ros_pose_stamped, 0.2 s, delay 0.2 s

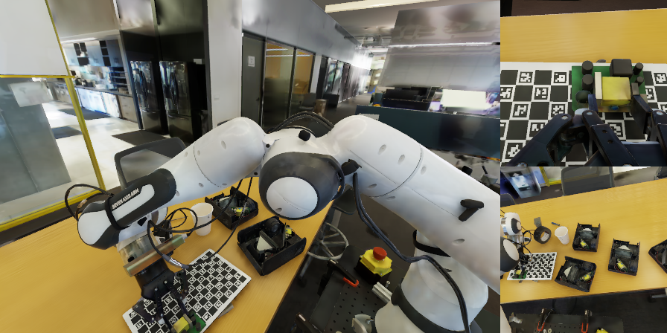R 437 349 38, -75 -3 -66, -4 100 0, 36. Camera 117 462 603, 59 -68 -42, -74 -67 4
pose: {position: {x: 0.4366, y: 0.3492, z: 0.0376}, orientation: {x: 0.019, y: -0.910, z: 0.007, w: 0.415}}
gripper: {position: 0.0361}

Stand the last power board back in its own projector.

pose: {position: {x: 0.4368, y: 0.3494, z: 0.0376}, orientation: {x: 0.019, y: -0.910, z: 0.007, w: 0.415}}
gripper: {position: 0.0004}
